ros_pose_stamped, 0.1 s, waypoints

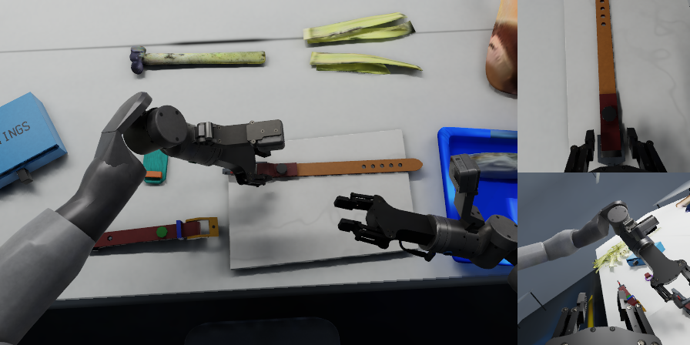R 397 -133 203, 21 95 23, 84 -5 -54, 38. L 523 -23 62, 0 -64 -77, -100 1 0, 41. Camera 279 3 850, 28 -2 -96, -6 -100 0
right_pose: {position: {x: 0.3970, y: -0.1334, z: 0.2028}, orientation: {x: -0.575, y: -0.235, z: -0.443, w: 0.646}}
right_gripper: {position: 0.0383}
left_pose: {position: {x: 0.5228, y: -0.0235, z: 0.0615}, orientation: {x: 0.661, y: -0.668, z: 0.240, w: 0.242}}
left_gripper: {position: 0.0409}

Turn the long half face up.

right_pose: {position: {x: 0.3975, y: -0.1337, z: 0.2031}, orientation: {x: -0.577, y: -0.236, z: -0.442, w: 0.646}}
right_gripper: {position: 0.0392}
left_pose: {position: {x: 0.5225, y: -0.0355, z: 0.0482}, orientation: {x: 0.661, y: -0.668, z: 0.241, w: 0.242}}
left_gripper: {position: 0.0424}
